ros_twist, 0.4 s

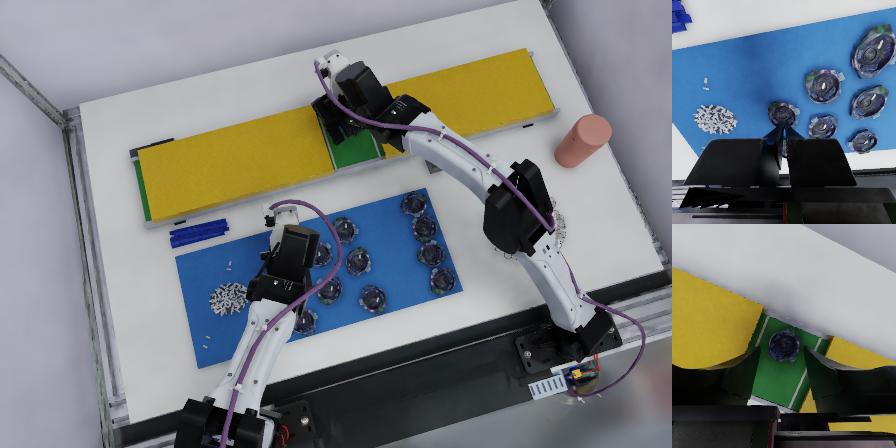R 557 -8 59, 65 27 -71, 40 -92 1, 69. L 256 178 42, 45 -4 -89, -9 -100 0, 2. Camera 44 151 1052, 28 -8 -96, -27 -96 0

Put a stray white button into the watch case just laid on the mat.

right_twist: {linear: {x: 0.000, y: -0.001, z: -0.007}, angular: {x: -0.01, y: 0.01, z: 0.00}}
right_gripper: {position: 0.069}
left_twist: {linear: {x: -0.002, y: 0.006, z: -0.002}, angular: {x: 0.01, y: 0.00, z: 0.00}}
left_gripper: {position: 0.015}
